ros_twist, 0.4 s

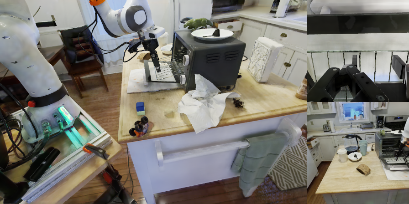R 494 -119 58, 16 -14 -98, 65 76 -1, 59. Camera -41 -652 404, 53 60 -60, 70 -71 -9

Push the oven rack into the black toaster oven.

twist: {linear: {x: 0.003, y: -0.001, z: -0.001}, angular: {x: 0.00, y: 0.00, z: 0.00}}
gripper: {position: 0.011}
